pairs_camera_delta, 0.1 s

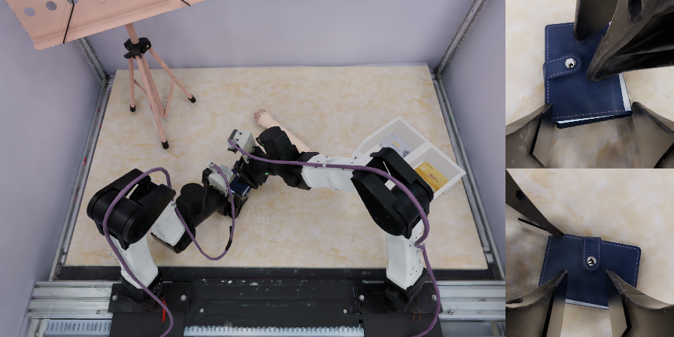R -28 13 1034, -74 1 67, 39 -80 45, 39. L -54 61 1047, 61 -49 62, 77 53 -34, 76. Camera 962, -3 -48 -87

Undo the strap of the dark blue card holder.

R: position x=-3 y=-4 z=-2 rotation rx=+0.9 ry=-0.6 rz=-0.3 grip=-1 | L: position x=+0 y=-1 z=-2 rotation rx=+0.5 ry=+0.2 rz=+0.7 grip=-14
